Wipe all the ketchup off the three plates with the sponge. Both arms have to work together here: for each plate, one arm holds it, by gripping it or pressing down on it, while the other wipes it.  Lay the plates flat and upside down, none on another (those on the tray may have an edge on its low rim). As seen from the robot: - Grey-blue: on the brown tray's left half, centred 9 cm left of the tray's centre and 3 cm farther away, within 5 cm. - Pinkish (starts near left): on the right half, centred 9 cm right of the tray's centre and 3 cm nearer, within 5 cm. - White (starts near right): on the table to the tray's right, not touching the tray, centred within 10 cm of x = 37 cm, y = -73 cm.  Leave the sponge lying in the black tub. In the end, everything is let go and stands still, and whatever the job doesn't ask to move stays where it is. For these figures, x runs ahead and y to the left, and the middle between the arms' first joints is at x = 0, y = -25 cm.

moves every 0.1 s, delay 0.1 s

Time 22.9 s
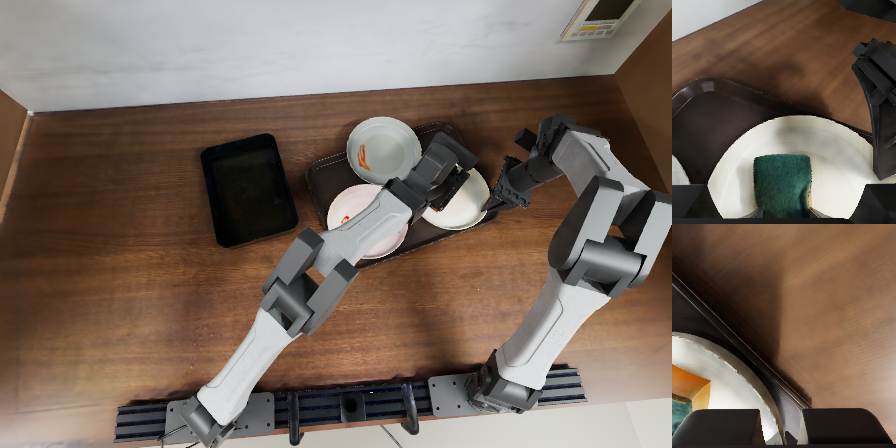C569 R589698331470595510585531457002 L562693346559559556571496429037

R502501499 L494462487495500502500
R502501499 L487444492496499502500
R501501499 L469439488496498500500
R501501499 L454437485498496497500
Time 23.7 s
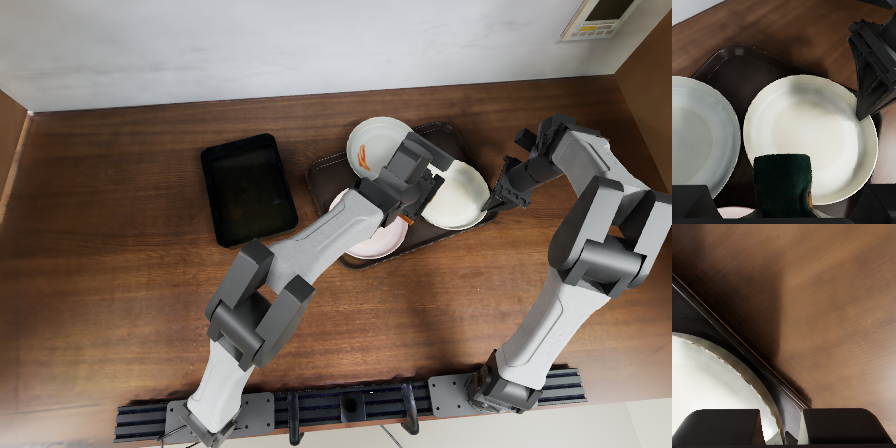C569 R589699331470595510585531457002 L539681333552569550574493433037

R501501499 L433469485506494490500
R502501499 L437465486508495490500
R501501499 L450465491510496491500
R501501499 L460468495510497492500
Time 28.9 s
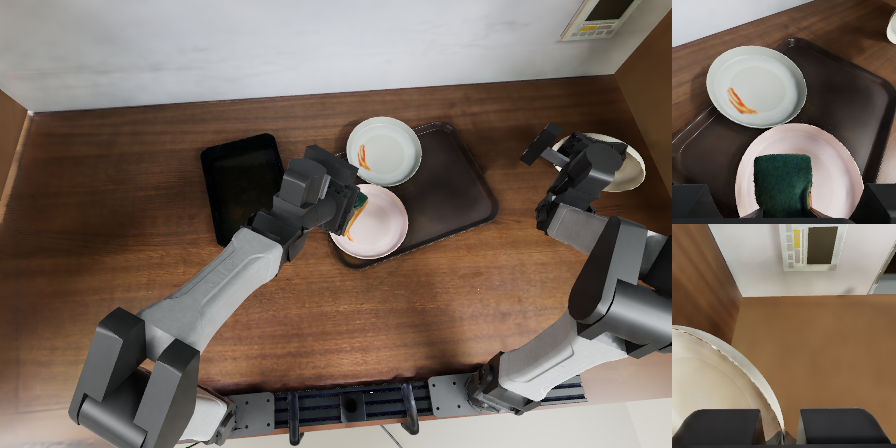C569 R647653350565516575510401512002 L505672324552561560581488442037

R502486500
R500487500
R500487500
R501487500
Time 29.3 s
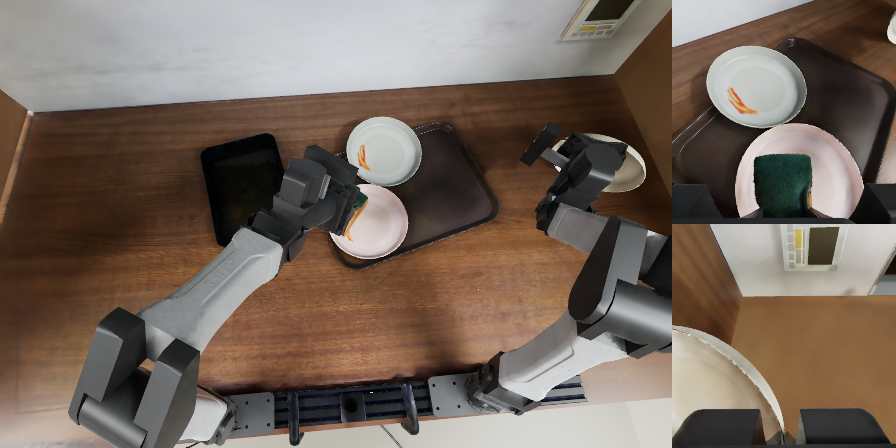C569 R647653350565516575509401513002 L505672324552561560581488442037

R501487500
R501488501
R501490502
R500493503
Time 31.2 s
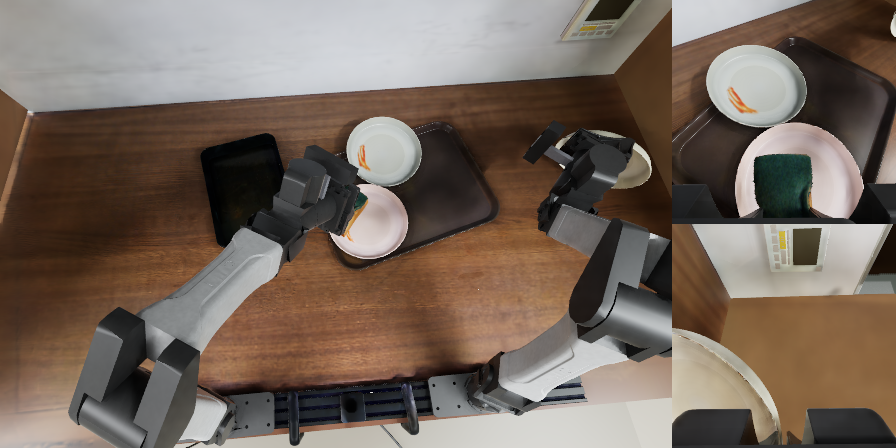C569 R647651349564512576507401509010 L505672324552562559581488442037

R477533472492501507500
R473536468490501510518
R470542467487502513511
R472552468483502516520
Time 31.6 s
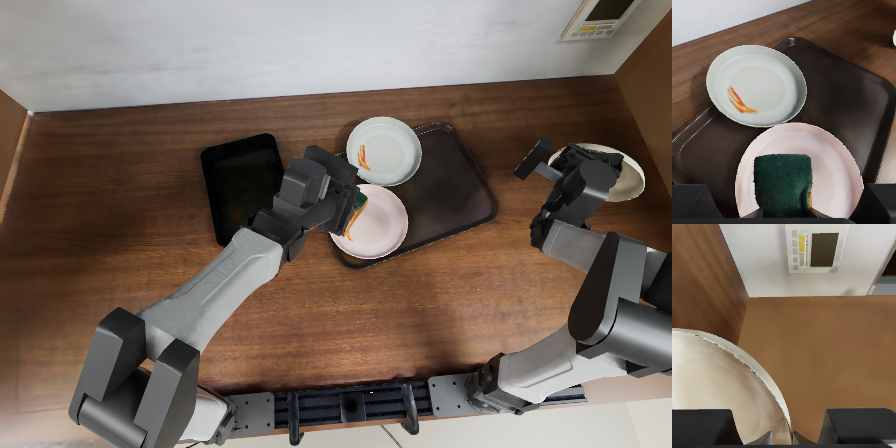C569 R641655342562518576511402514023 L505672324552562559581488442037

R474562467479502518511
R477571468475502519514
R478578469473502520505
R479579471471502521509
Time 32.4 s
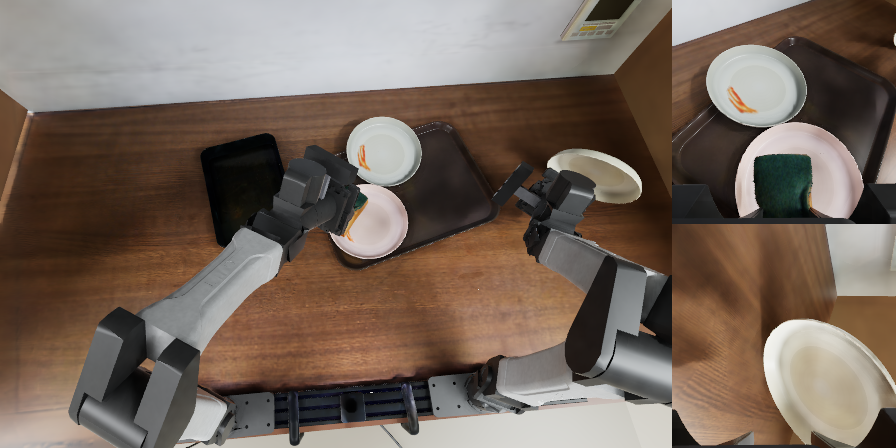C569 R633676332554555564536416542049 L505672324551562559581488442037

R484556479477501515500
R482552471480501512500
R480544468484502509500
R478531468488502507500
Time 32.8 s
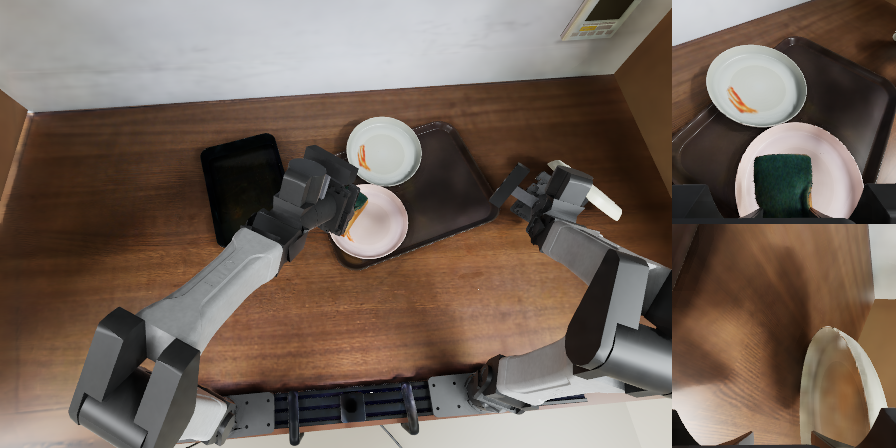C569 R631683330547569556544427553049 L505672324551562559581488442037

R476522464490502506500
R475503465492502505500
R477486468495503504500
R475477470497508507500
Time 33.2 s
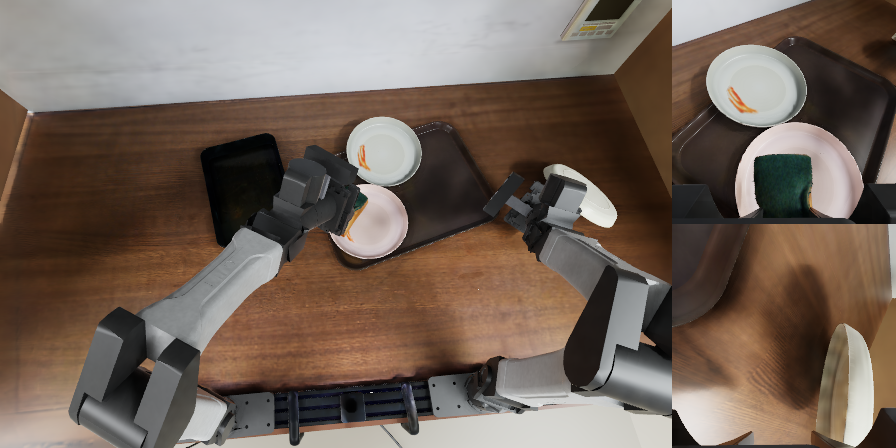C569 R626683325544572554546431555049 L505672324551562559581488442037

R471478468496513511500
R455494472492522521500
R441507476489529528500
R427522477484534536496
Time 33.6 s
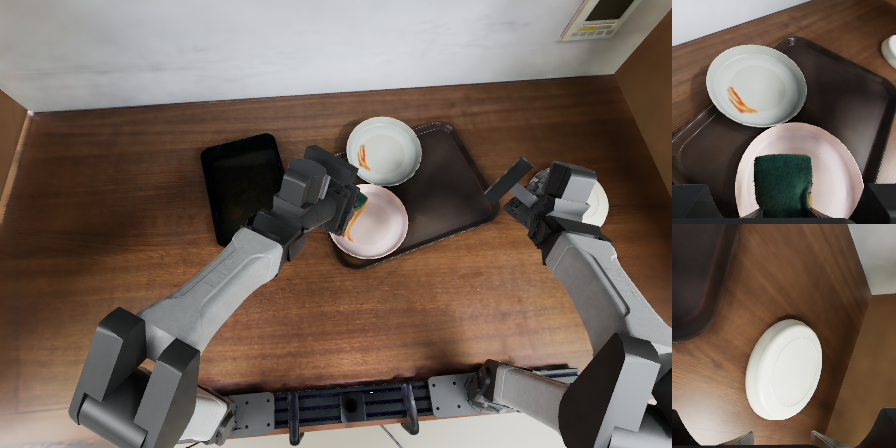C569 R616669323540573555559433546049 L505673324551562559581488442037

R420537471478538540500
R419545465472540542495
R415544462470540543500
R414536463471540542500
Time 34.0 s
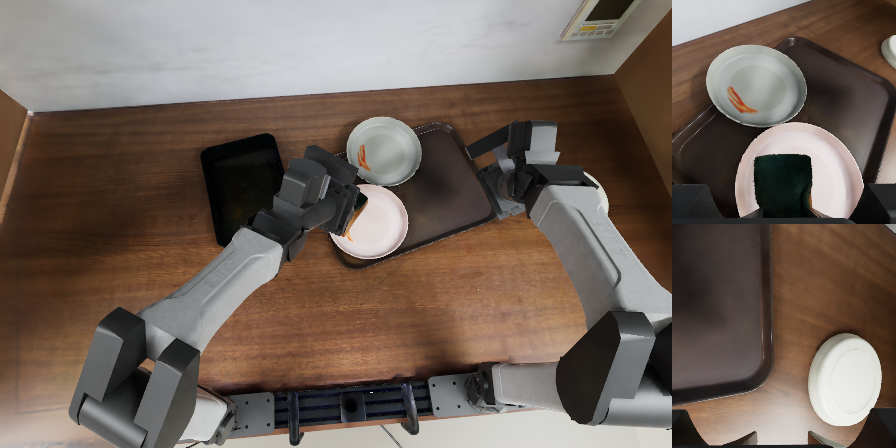C569 R593671324523589540589464528043 L505673324551562559581488442037

R413529466472539541500
R414524469473538539500
R416522473473537538500
R426521477475532532495
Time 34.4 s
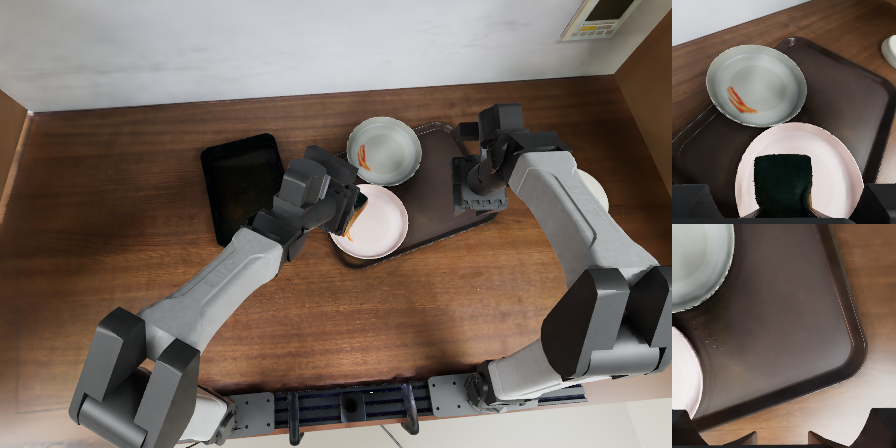C569 R572675321499597523600501503043 L505673324551562559581488442037

R437520481478527527495
R456519485483519518500
R470519488486512511500
R482520489489507505500
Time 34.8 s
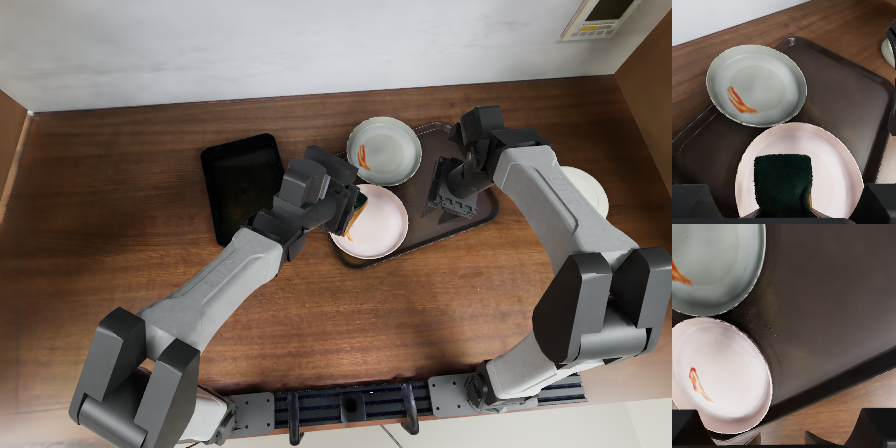C569 R552677317474596514592529475037 L505673324551562559581488442037

R489522489490504503500
R492522490490502501500
R494523490491502500500
R495523489491501500500
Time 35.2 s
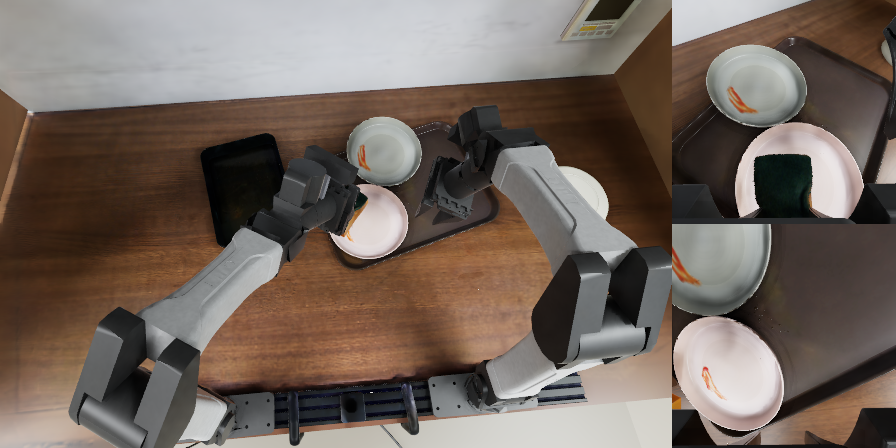C569 R549676317471595514590532471037 L505673324551562559581488442037

R495523489491501500500
R496520490492501500500
R497513492494501500500
R499505497
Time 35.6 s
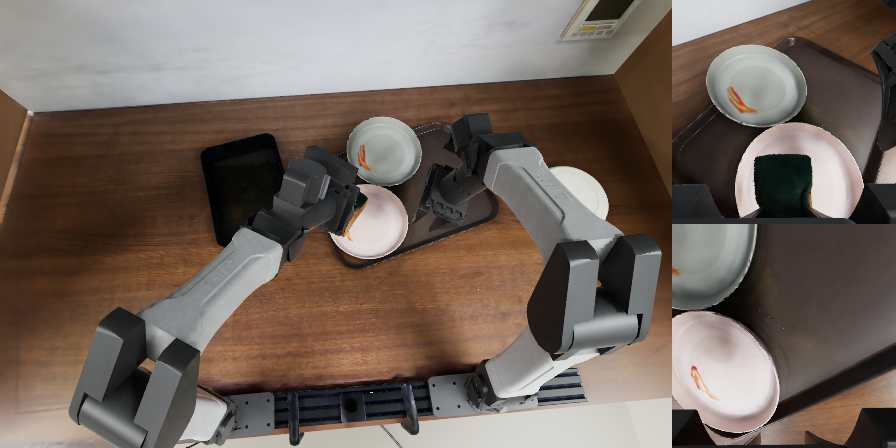C569 R548681315471595507590530468037 L505673324551562559581488442037

hold
hold
hold
R497511500 L507516505500503500500
R493521500 L514532509500506500500
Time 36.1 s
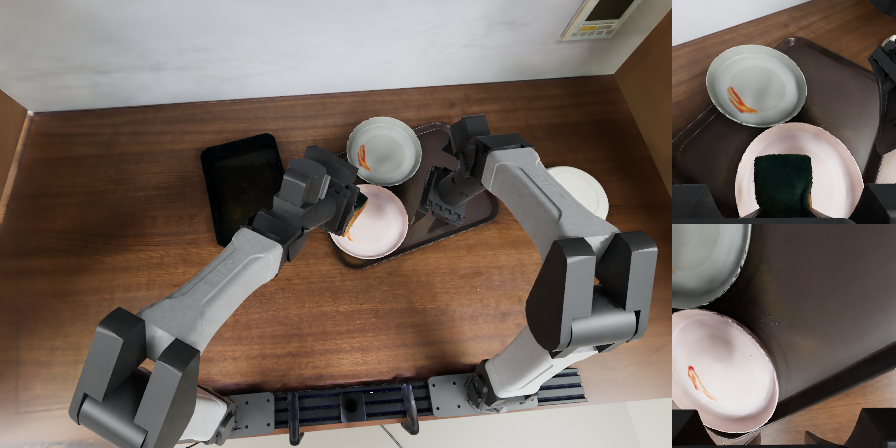C569 R548682314471595506590530467037 L505673324551562559581488442037

R491527501 L518538513500506500500
R491527504 L519531515503507498500
R493521508 L520510516507506496500
R495517509 L520495517509506494500
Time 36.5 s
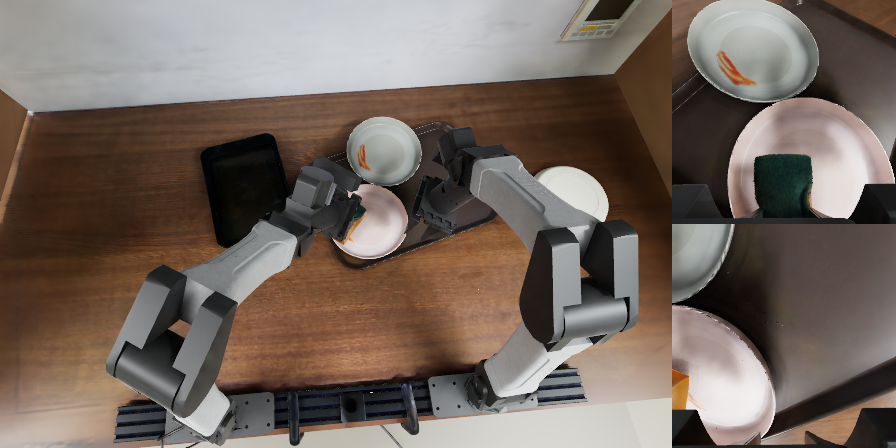C569 R545690313471596504590529467037 L505689325549569553581487442037

R496515509 L518488515509505494500
R496516507 L515489510507505495500
R496515506 L512492505505504497500
R497513504 L511492504504504497500
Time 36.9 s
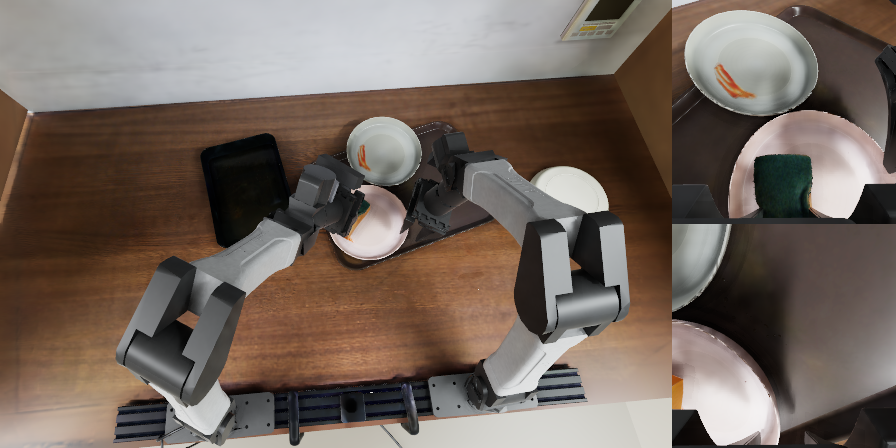C569 R544695314471595505590529467037 L507689328551565556580488441037

R497510504501500499495 L511492504504504497500
R497507504501500499495 L511492504504504497500
R497506504501500499493 L510493503504504497500
R498506504501500499493 L507495502503503498500
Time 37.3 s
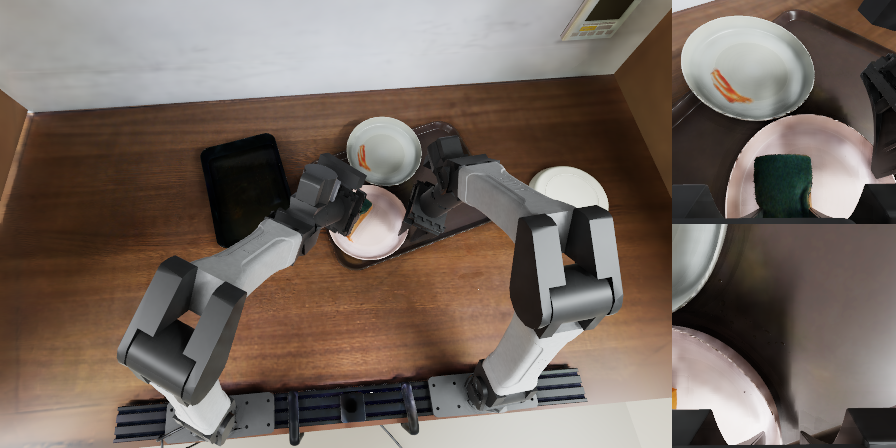C569 R543698315470595506590530467030 L509688329553564556579488439037

R499505503501500499493 L504497501
R501504502500500499493
R501503501500500499493
R501502501500500499495
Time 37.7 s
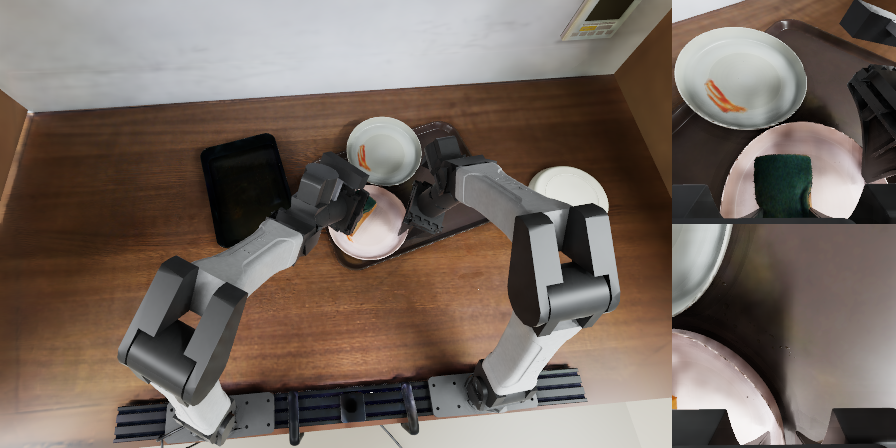C569 R542699316470595506590530468016 L510687329555562556577488437037

R501502501500500499495
R501501501500500499494
R501501501500500499495
R502501501
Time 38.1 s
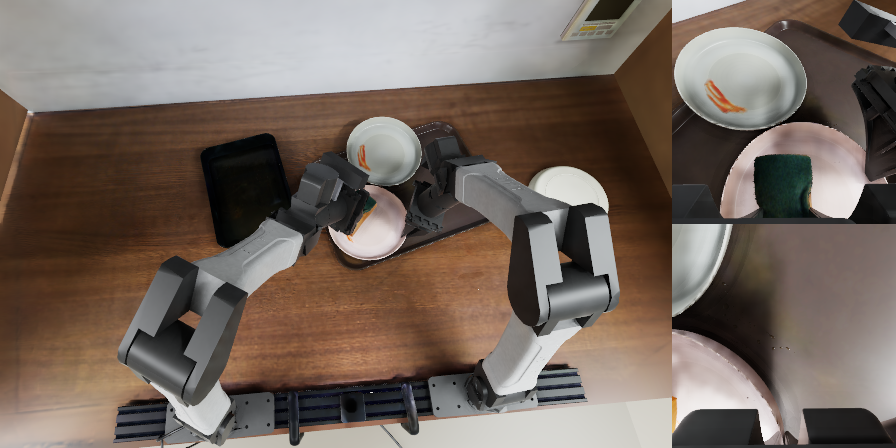C569 R542699316470595506590530467003 L510687329555562556577488437037

R502501501
R502501501
R502501501500500499507 L499509500
R502501501 L499518499
L499523499
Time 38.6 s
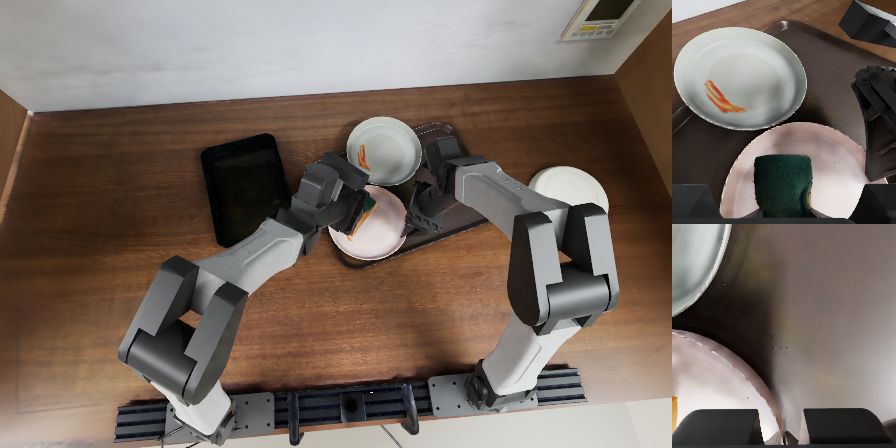C569 R542699316470595506589530467003 L510688330555561556577488437037

L498525498
L496520498
L495516499
L495512502
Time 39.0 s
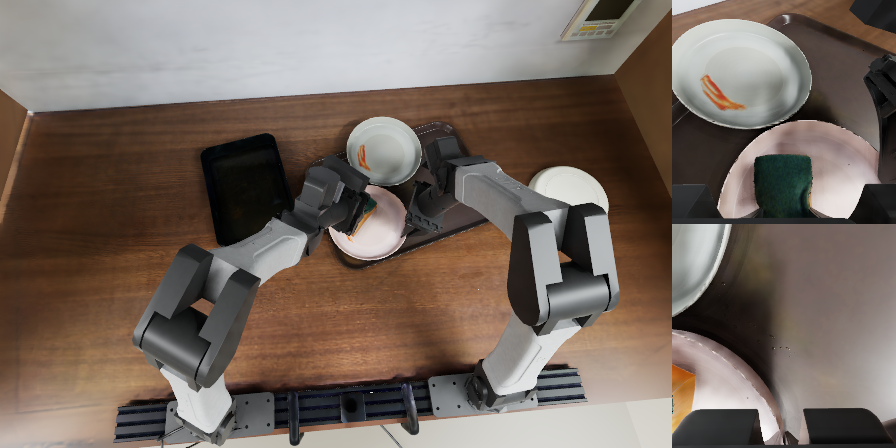C569 R542699316470595506589530467003 L511692331556561557577488437037

L495509505
L493508499
L493507493498499501500
L494508482498498501500
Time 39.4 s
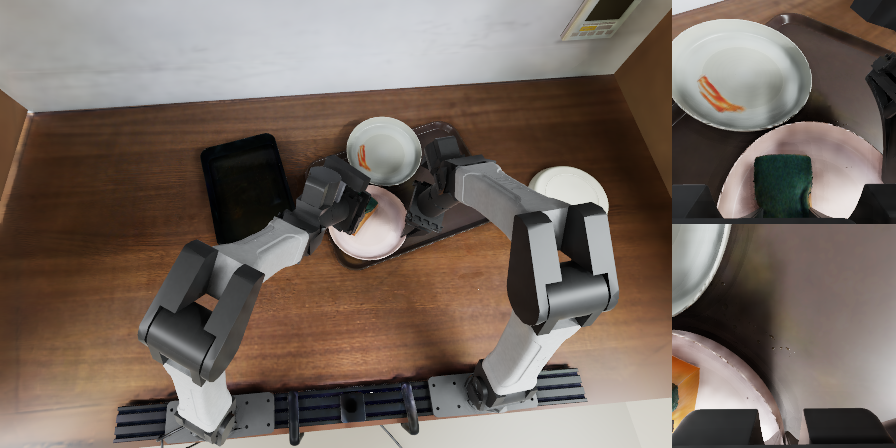C569 R542699316470595506590530467003 L512693332556560557576489436037

L494508474498498501500
L493507472497498501500
L495507471495499502500
L493508485495499502500
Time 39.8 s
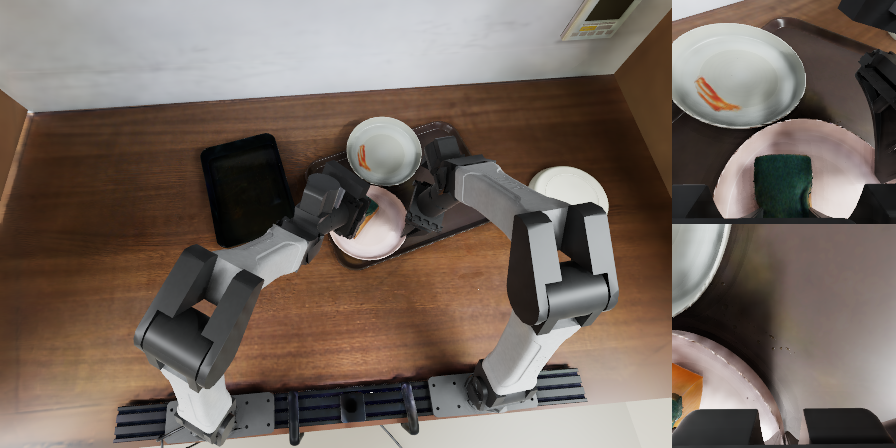C569 R542699316470595506590530467003 L512693330557558558576490435037

L489508497495498502500
L488507506495498502500
L489507513495498502500
L490508510495497502500
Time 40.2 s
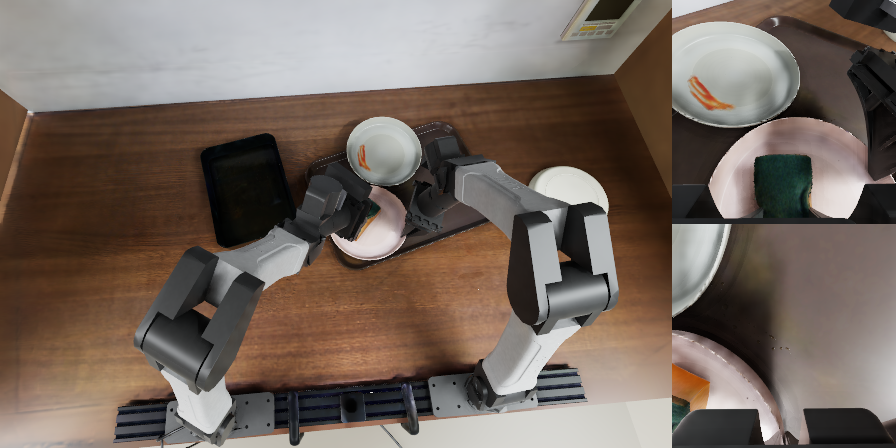C569 R542699316470595506590530467003 L513693330558558557575489435037

L487510502494497503500
L487511486494497503500
L488511477494497503500
L491508471494497502500
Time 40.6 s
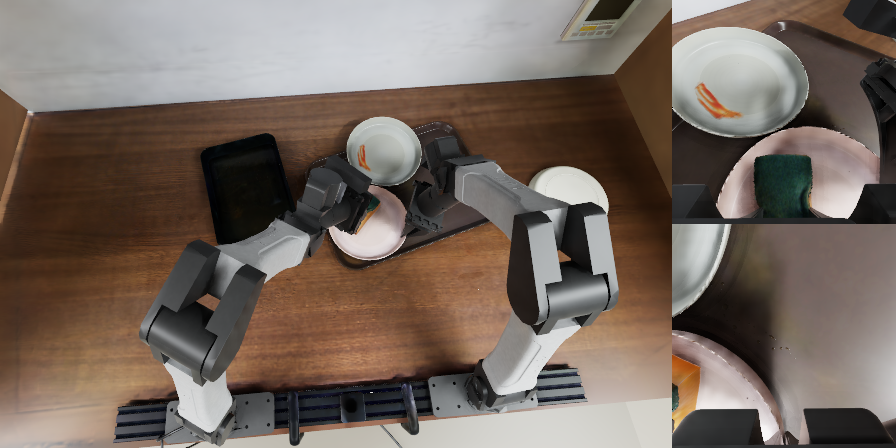C569 R542699316470595506590530467003 L513693332558558558576489435037

L492506467495497502500
L495497470495497502500
L498487478496498502500
L492469488496497502500
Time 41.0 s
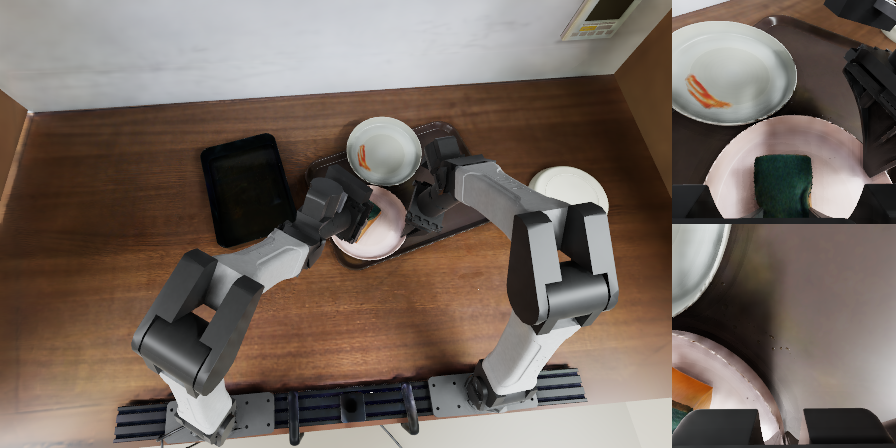C569 R542699316470595506590530467003 L514693327558558557575490434037

L486454495496497501500
L471446505498494500500
L460445512500492498500
L437462517500487497500
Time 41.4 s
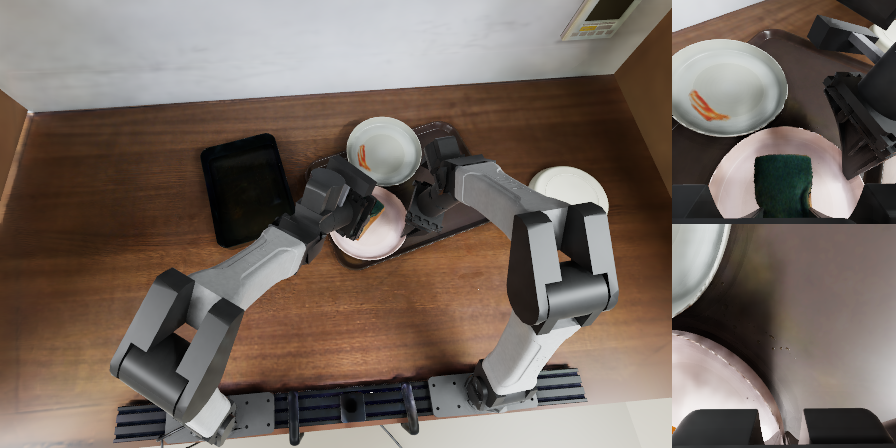C569 R542699316470595506590530467003 L512681327558558557575489435037

L423480518500485497500
L427491515500486497500
L436497509500488497500
L457498502500492498500
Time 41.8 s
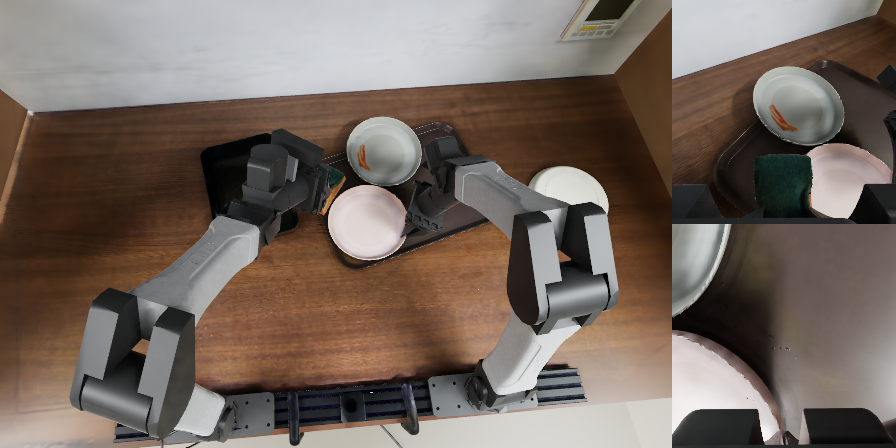C569 R542699316470595506590530467003 L490673337549554568585488449037

L472495500502495498500
L486492497503498498500
L493493495503499499500
L495494493
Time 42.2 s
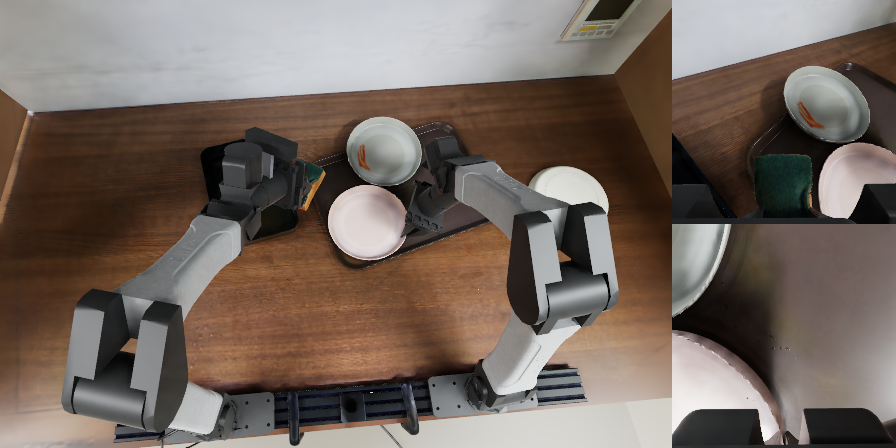C569 R542699316470595506590530467003 L482673339546553571587486453036

L495494493
L495494493
L495494493
L495494495
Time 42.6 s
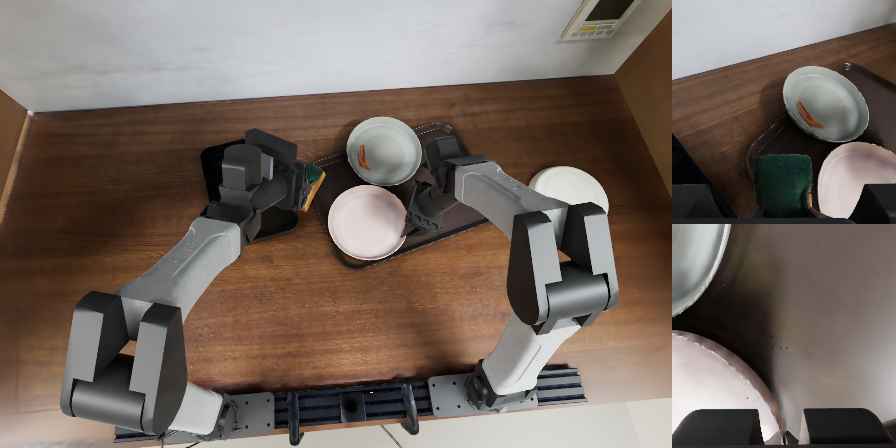C569 R542699316470595506590530467003 L482673338546553571587487453036

L496496498
L496499500
L497502500
L499502499
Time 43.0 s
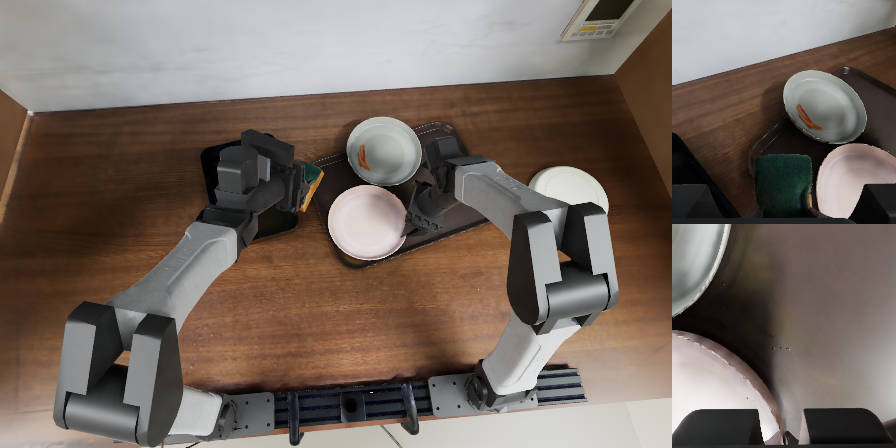C569 R542699316470595506590530467003 L481671337546551573588487454036

L500502499
L500502499
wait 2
R500485501502498500490 L500501500499500500504
R500470502503496501497
R504450505507490503497
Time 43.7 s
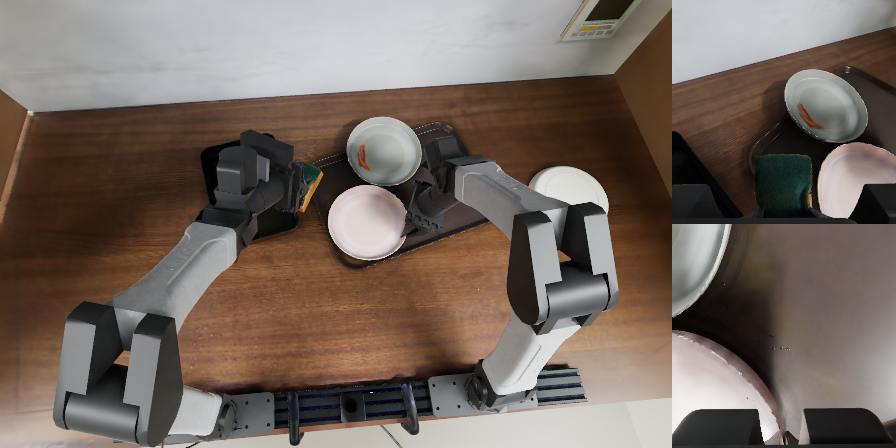C569 R542699316470595506590530468003 L481672337546552572588487454036

R507431506510485506497
R512414507517479509497
R517403508522475511498
R521403511530471510498
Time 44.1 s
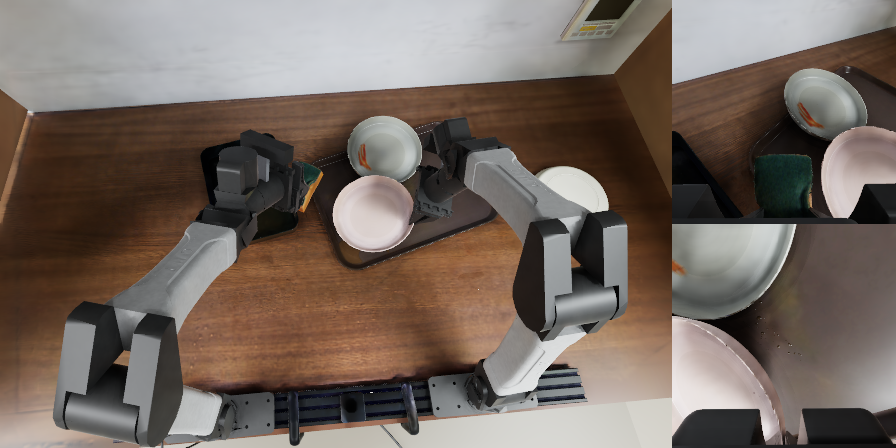C569 R547687322471595512594531485002 L481672337546552572588487454036

R520408510534467509498
R521422509538466503498 L504501503499498499500
R522431510541467498498 L508502506499497499500
R522442515544470491498 L527501517501495498500
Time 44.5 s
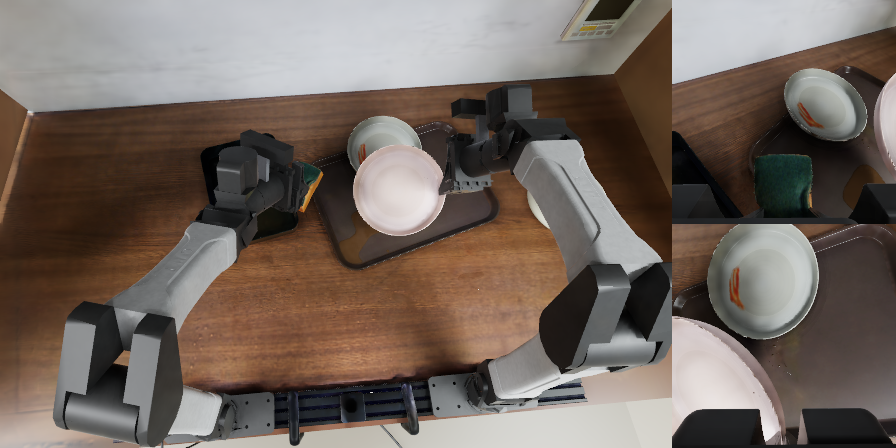C569 R557669330466589531594531516002 L481672337546552572588487454036

R523452519547472485498 L544501529503493497500
R523462521546476477498 L566499540507494495500
R526466525546479471498 L576495546510494494500
R529465529546484464498 L576490550512493493500
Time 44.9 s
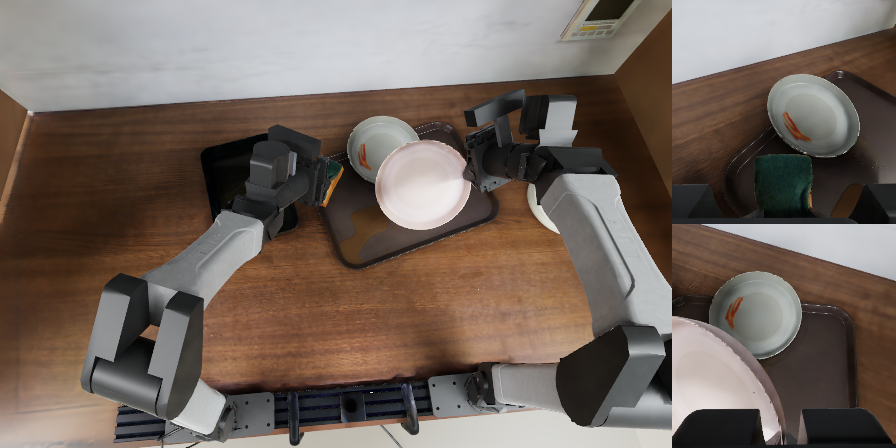C569 R569661336470576558587497548002 L496674342547551572587486453036

R532462531546487459498 L575487552513493493500
R532459531543491454498 L566493549512493493500
R530456531540493450498 L559502545510494493500
R525453530536495448498 L539519536507495495500
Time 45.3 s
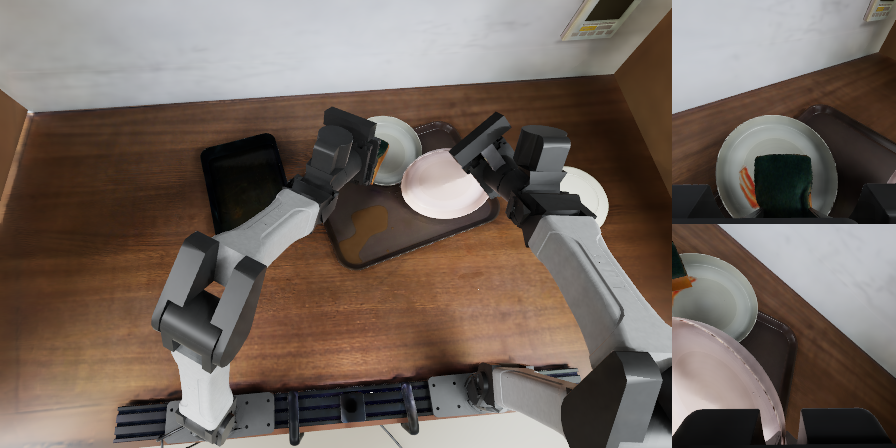C569 R580661343488563576573454550002 L518673354549542576586487451036

R524452528533497446498 L523531530504496497500
R522455528529500448498 L510535520502496498500
R519463526525503450498 L506531515502496497500
R511468521521502462498 L505519511503496497500
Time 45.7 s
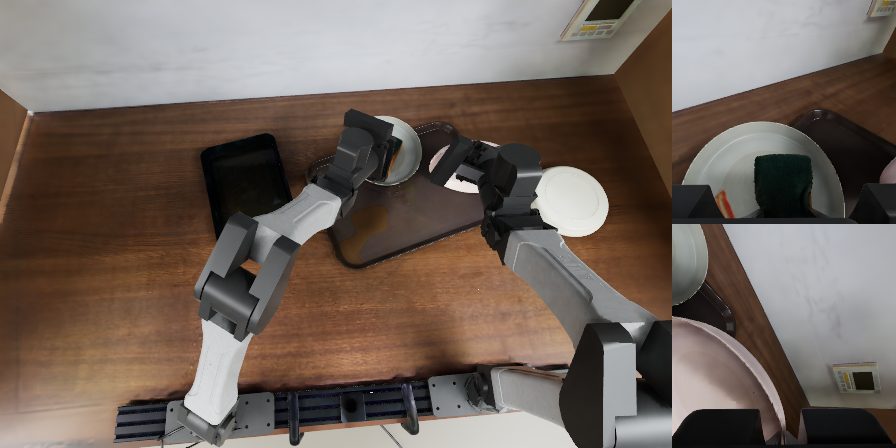C569 R588655352515538591529410533002 L527684362550540577586487451036

R506472515518501472497 L504510509505497496500
R502473508514500485500 L500505503504497496500
R501475504511499493495 L495506496503497497500
R500480500507498497495 L487512484501497498500
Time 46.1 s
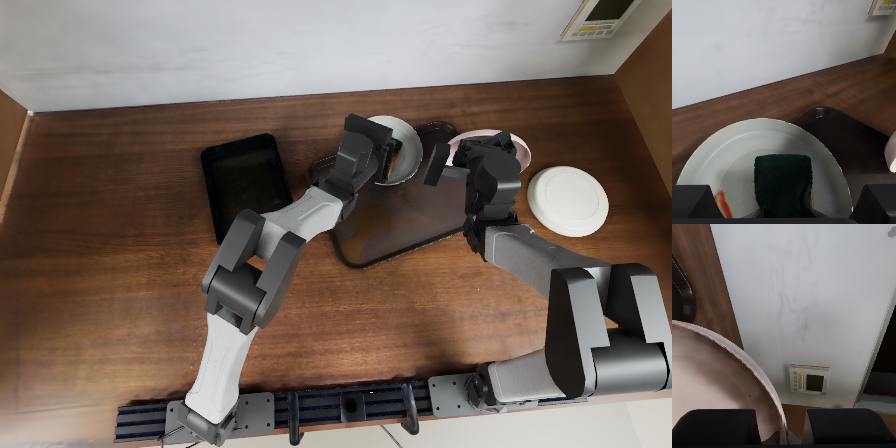C569 R589651357524520595504402519004 L528686363550537578586487451036

R498487499504497499500 L480511477500497499500
R496491500503496500500 L475498473502497498500
R496492500502496500500 L470494471502497498500
R494493500502497500500 L468495470502498498500
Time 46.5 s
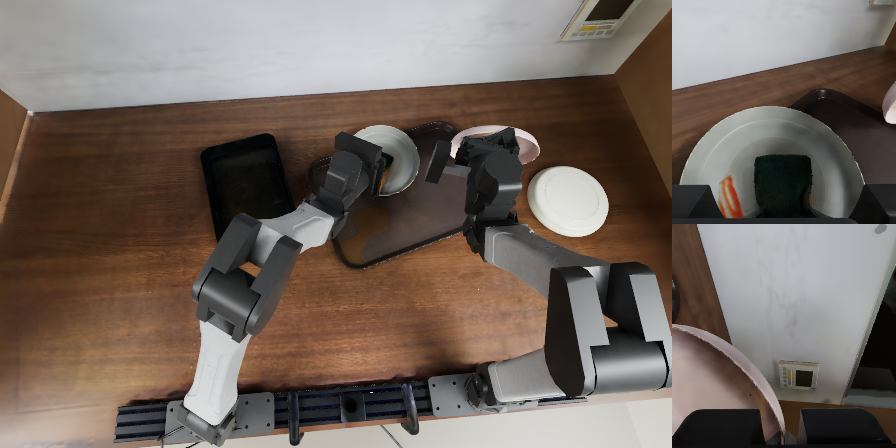C569 R590648357526516595502401516002 L522691355549538578587487452036

R492494500502498501498 L469493470502499498500
R486495501 L472493471502499498500
R480496503 L474492472503499498500
R472497505 L479492476503499498500
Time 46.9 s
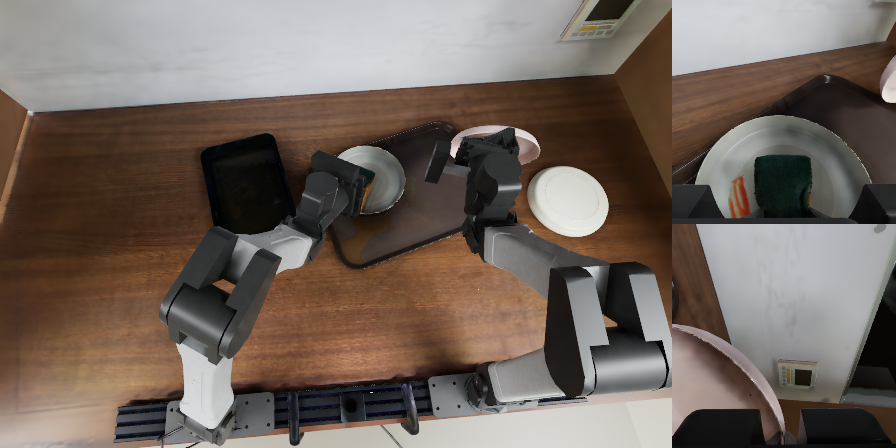C569 R589648357527515595502401516002 L511691344548538579588486454036

R469499507 L482492481504500498500
R470497508 L490488490504500498500
R471492509504500502498 L495485496504500498500
R471487511505499502498 L502473503504502499500
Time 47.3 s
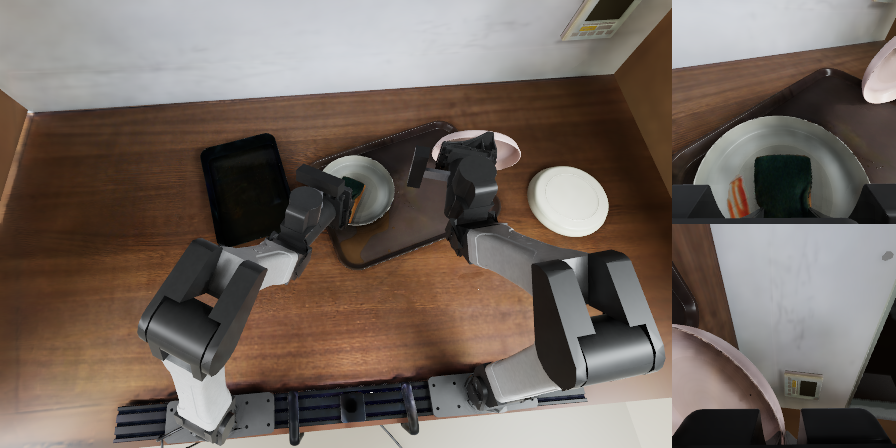C569 R580652357525518595500402519002 L505691338548538579588486454036

R469486512505498503498 L506462506504504500500
R478486510505498503498 L493455510498507504500
R487486508505499503498 L481450514493510507500
R494487505504500503498 L464457513486510510500
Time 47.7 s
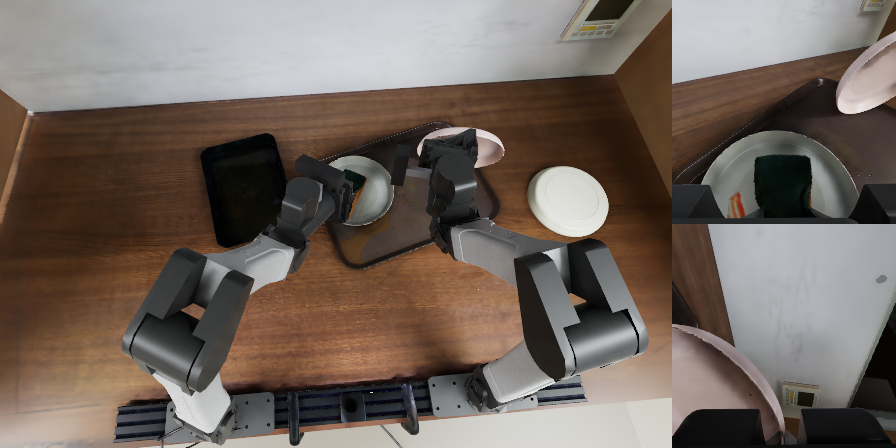C569 R573652359524517596499402518002 L505681341551538578586487450035

R496487505504500503498 L454471505479509513500
R495487506504499503498 L462495491476506512500
R494487506504499503498 L472512479474504511500
R494489505503499503498 L487521474478503507500
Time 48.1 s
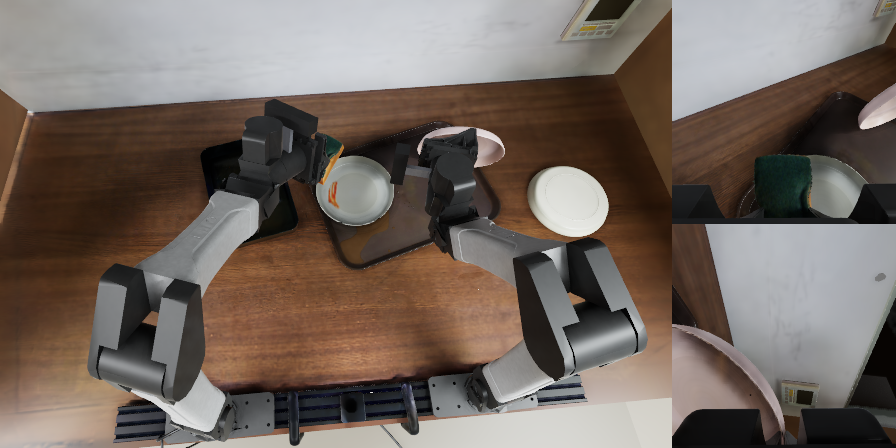C569 R573651360525516596499401517002 L490666350549548573586489449035

R495494503502499503498 L496517478485503505500
R497499501 L501510486491503502500
L503504493495502501500
L504500497
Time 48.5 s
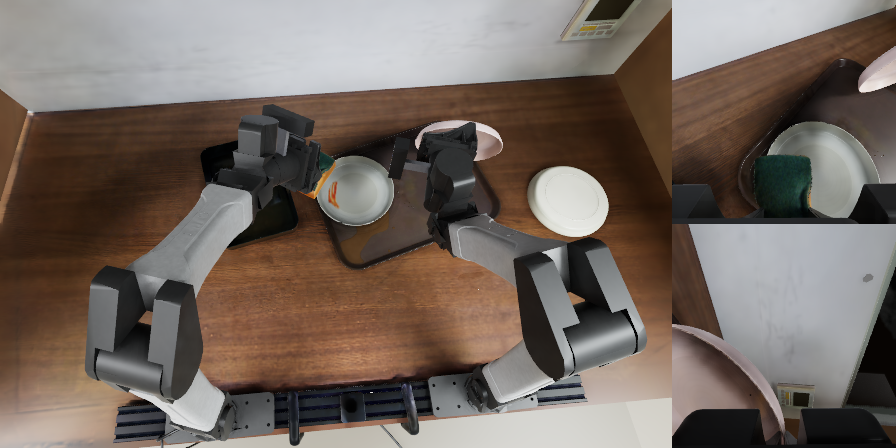C569 R572649361524514596502401514002 L488671344548561563585485450035

L504498499
L503498501
L502500501
L501502500
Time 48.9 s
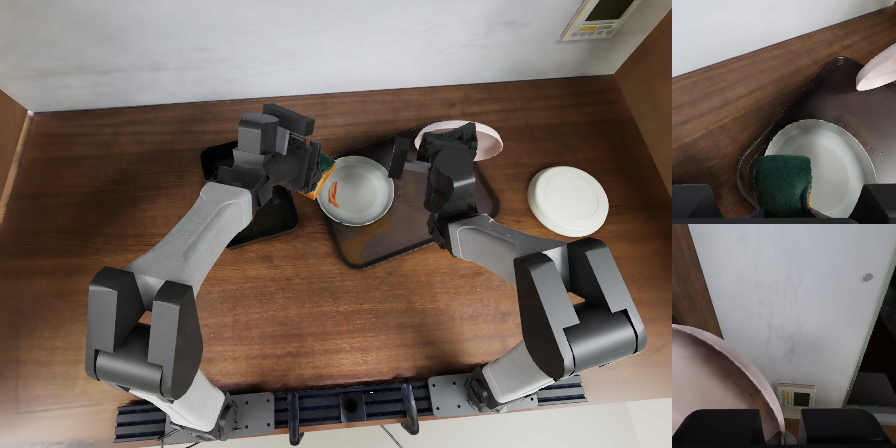C569 R572649361524514596502401514002 L488670344548561563585485449035

L501503500
L501503500
L501502500
L501502500
L501502500
L501502500
L501502500
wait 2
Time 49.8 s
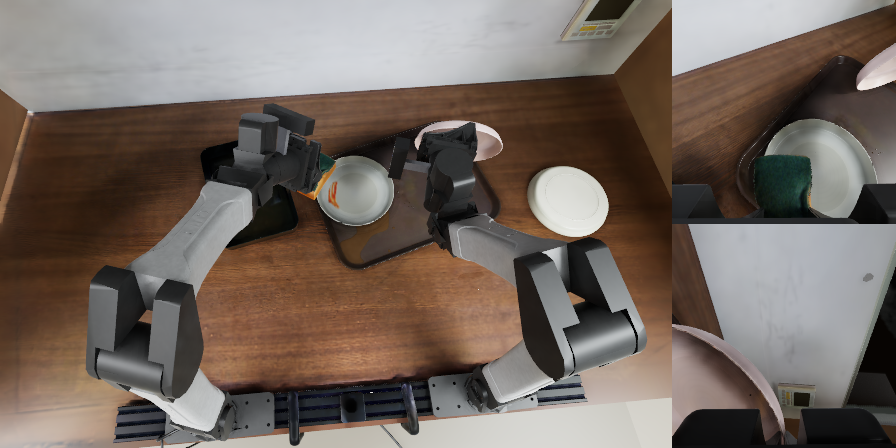C569 R572649361524514596502401514002 L488670344548562562585485449035

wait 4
R500508500500500499508
R500517500
R500519500
R500520499
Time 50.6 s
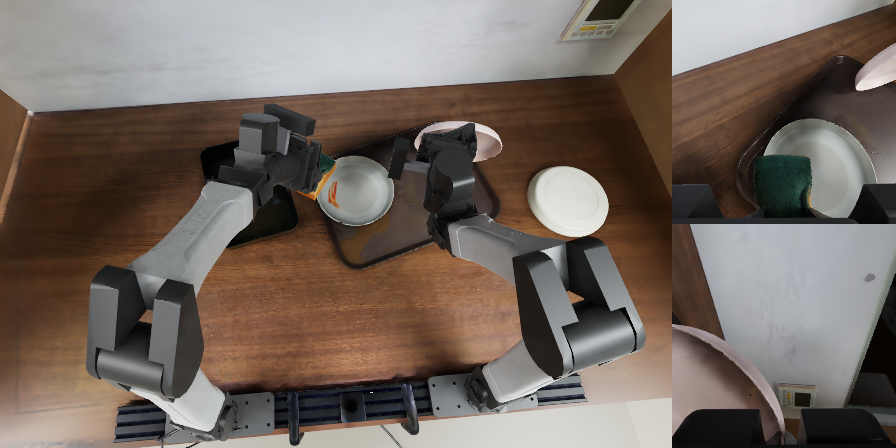C569 R572650361524514596502401514002 L488670344548562562585485449035

R501515495
R501511492501500501500
R499512486500501501514
R498514480498501502505
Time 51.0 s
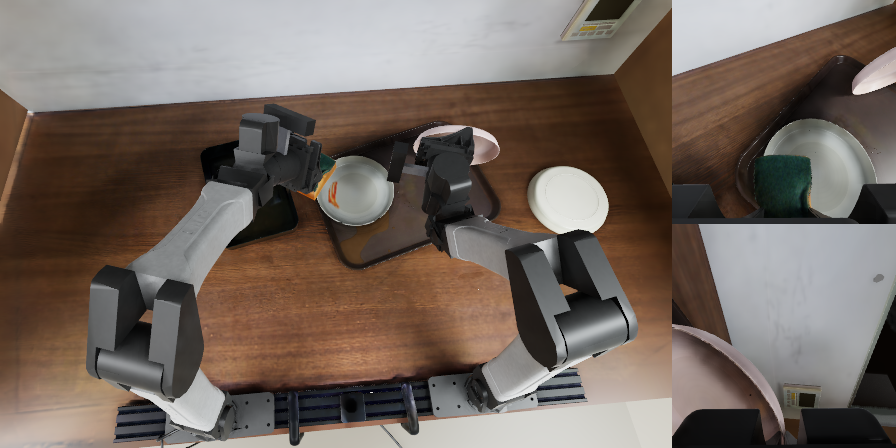C569 R572653361524515596502401515005 L488670344548562562585485449035

R496519471495501503505
R497519464493502504500
R497533458487502505519
R497535457484503505510
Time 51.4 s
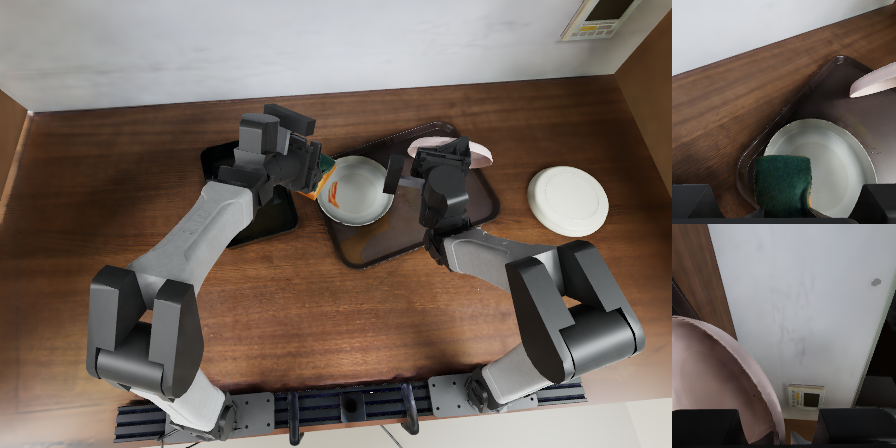C569 R569655356522516596504401515014 L488670344548562562585485449035

R497539459481503506520
R498544461479503506511
R500552463475502505515
R501558464472502504505
